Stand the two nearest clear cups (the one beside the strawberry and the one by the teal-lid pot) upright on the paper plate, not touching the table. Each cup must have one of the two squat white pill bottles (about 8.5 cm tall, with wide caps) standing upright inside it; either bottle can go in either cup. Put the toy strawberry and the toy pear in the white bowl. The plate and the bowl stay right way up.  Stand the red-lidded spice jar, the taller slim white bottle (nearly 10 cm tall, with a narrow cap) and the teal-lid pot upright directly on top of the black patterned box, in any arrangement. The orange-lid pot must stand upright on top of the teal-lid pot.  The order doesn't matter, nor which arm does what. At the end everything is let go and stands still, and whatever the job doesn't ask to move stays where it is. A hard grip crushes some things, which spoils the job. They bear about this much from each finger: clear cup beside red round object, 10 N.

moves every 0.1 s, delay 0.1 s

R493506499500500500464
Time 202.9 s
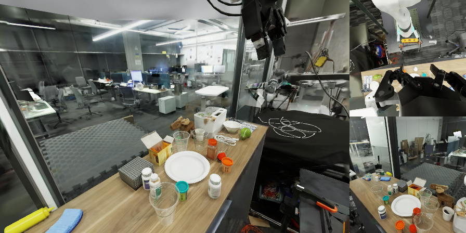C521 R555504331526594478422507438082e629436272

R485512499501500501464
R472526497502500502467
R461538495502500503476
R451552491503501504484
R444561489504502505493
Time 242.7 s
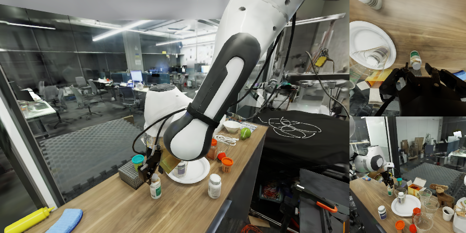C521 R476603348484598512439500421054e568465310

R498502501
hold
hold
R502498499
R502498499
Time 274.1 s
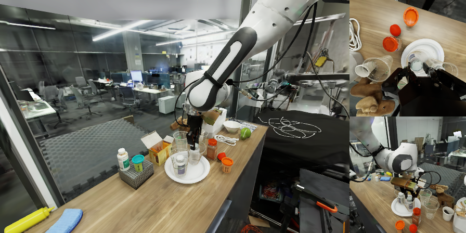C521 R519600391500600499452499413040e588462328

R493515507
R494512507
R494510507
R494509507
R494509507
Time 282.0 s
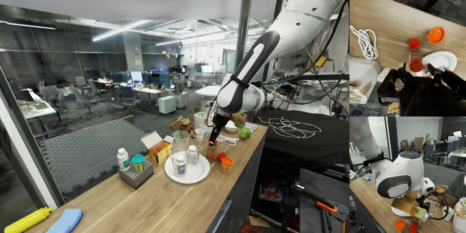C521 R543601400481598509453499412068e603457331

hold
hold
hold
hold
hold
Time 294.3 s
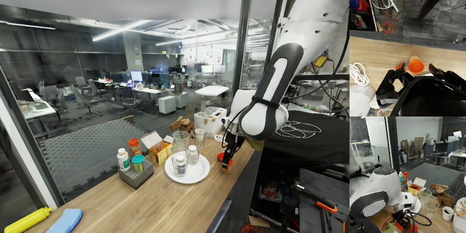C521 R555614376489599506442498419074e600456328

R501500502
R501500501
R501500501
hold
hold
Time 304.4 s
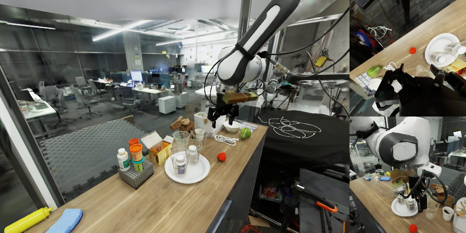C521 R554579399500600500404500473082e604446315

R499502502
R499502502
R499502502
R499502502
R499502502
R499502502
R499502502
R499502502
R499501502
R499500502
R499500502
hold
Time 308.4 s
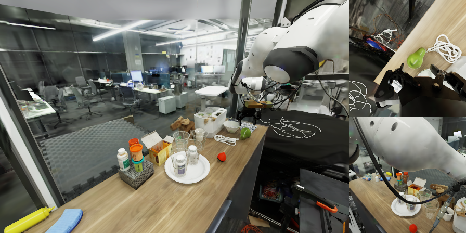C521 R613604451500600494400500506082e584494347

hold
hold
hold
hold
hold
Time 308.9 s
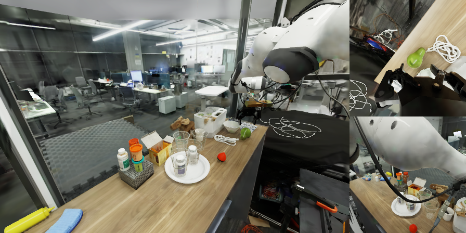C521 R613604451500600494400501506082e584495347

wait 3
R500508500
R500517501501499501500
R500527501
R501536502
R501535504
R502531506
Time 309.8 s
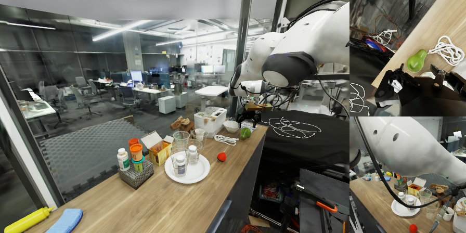C521 R613612449500600493400500506082e583498348

R501522508
R500516509
R500509509
R500505509
R500503508
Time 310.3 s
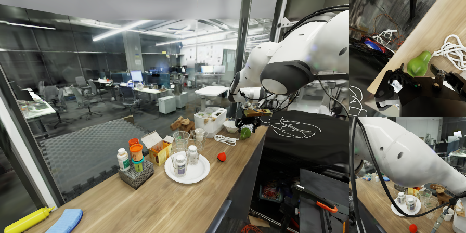C521 R614618449500600493400501505082e584502349

R499502508
R499502507
R499503507
R499502505
R500501503
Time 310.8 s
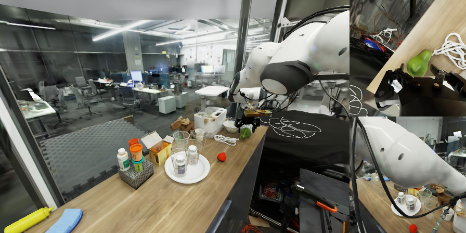C521 R614619451500600495400500505082e584502349

hold
hold
R499498500
R499498499
R499498499
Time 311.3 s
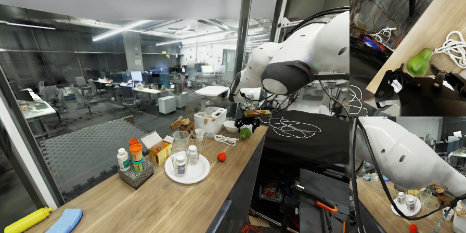C521 R613619451499600495400500505082e585502350

R500499498
R500499498
R500499498
R500498498
R500499498
R500499498
R501499498
R501500498
R501500498
R501500498
R501500498
R501500498
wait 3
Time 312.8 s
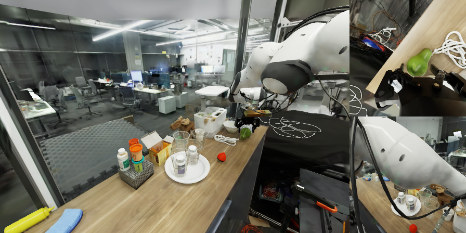C521 R614618451499600495400500505082e585502350

hold
R500500500500500500460
R500500500500500500460
R500500500500500499460
R500500500500500500460
R500501499499500500460
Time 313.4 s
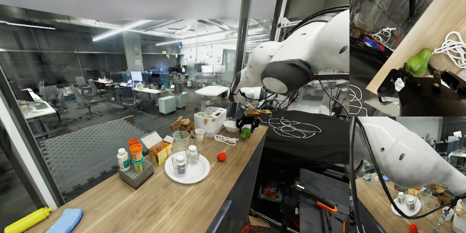C521 R614618451499600495400500505065e585502350

R500501500499500500460
R500501500499500500460
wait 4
R502492497
R503484494500500500490
R503466497505500500490
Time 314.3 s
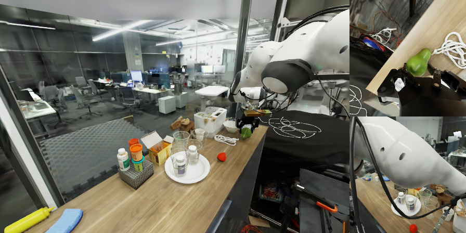C521 R614618450500600494400500505065e585500349

R501450499509499500490
R494444512515497501490
R486444524519496501490
R477454541524496502490
R472464555527496503490
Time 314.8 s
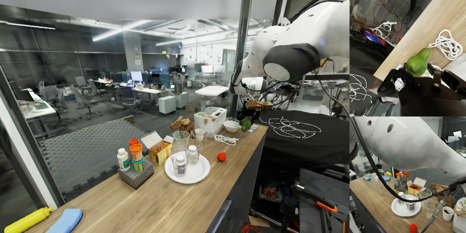C521 R610600460499599512400499501065e582493346

R473479555526496503490
R475491552523496502490
R481509542519497502490
R488523536516498501490
R496531527512499500490
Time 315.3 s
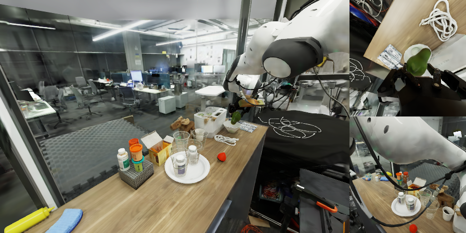C521 R601597472495594532400495496065e581493345

R502533520509499499490
R504527516507499499490
R503520515507499499490
R502513514506500499490
R501509513506500500490
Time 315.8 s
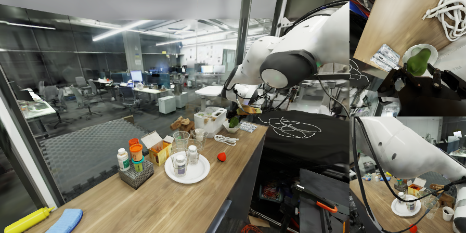C521 R601608474495593536400496496065e582499348

R501506512505500500490
R501504511505500500490
R502502510505500499490
R501502510505500499490
R501502509505500499490
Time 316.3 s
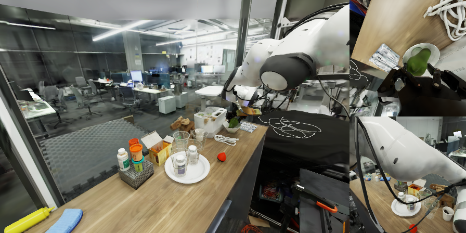C521 R601608475494593536400496496065e583501348

R501502509504500499490
R502503507504500499490
R502502505
R502500504
hold
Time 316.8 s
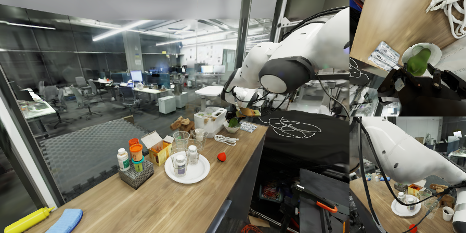C521 R601609477495591540400496495065e582502348

hold
hold
hold
R501499499499500500514
R501499499499500500511
R500499499499500500511
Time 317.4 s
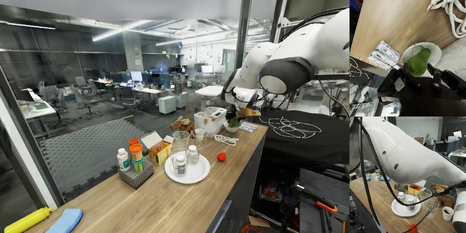C521 R602609478495591541400497495073e582502348

R500500499499500500505
hold
R498501498
R498501498
R498501498
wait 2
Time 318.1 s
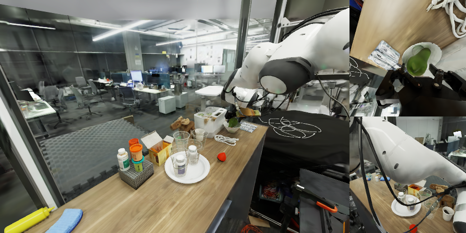C521 R602609478495591540400496495076e582502348

hold
R501488493
R502477487
R502464479500500500494
R501454471499500501494
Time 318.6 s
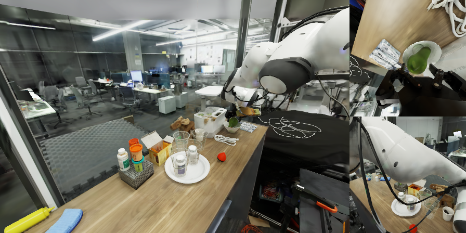C521 R603604477497591541400499495072e580498346

R492455458497500502500
R485461446496500502500
R472475427494499501500
R462486412493499500500
R454497401492499500500
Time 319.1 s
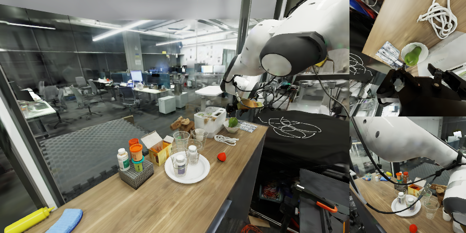C521 R596593465496592539400497496070e574487336

R452502396492500499500
R454506395491501498500
R456508397491501498500
R458510399492502498500
R459511402492502498500
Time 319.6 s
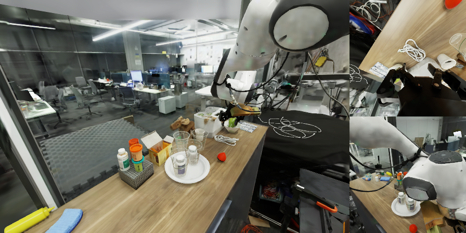C521 R574597433497596529400499494070e563476316

R462513407493502498500
R464514412494501499500
R471514424496501499500
R476514434497501499500
R484514450
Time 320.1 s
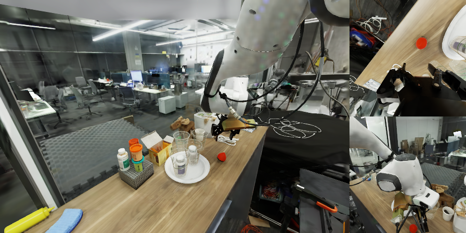C521 R558604404500598522400501495070e558472299

R490514463
R497508477
R501503486
R502499492500502502500
R502497493500502502500
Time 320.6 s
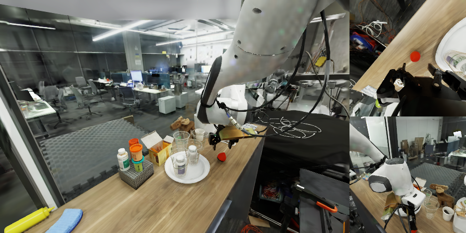C521 R555608396501598520400502494070e557472295

R502497493500502502500
R502497493500502502500
R501497494
R500498494
R499499496
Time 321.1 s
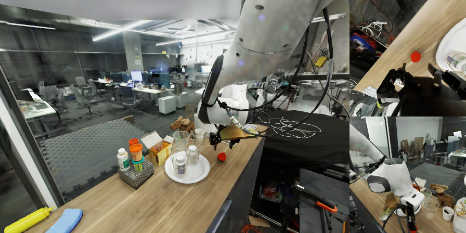C521 R556608395500598520400501496070e558471295

R499499498
hold
hold
R501502501
R501502501
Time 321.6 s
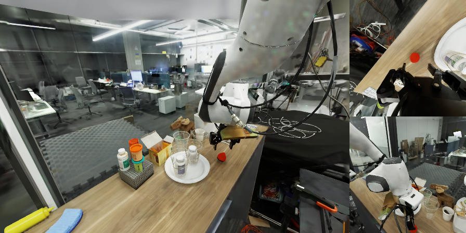C521 R555608394500598520400500497070e559469295

R501502501
R501501502
R501501502
R501501502
R501501502
R501501502
R501501502
R501501502
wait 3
R498500502
R498499501
hold
hold
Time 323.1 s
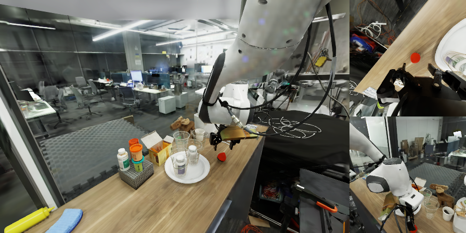C521 R555608395500598520400501496070e558471296

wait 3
R500508500
R500516500
R500525500
R500533501
R500532502
R500528503
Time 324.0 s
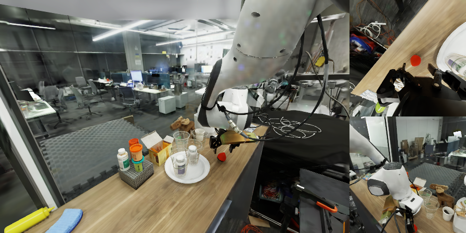C521 R556616394500598520400501496070e556474298

R499521503
R497515503
R497509502
R496505502
R497503501
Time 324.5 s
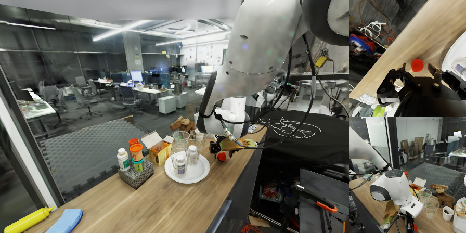C521 R556620394501598520400502496070e554478300

R497502501
R498502500
R498502500
R499502500
hold
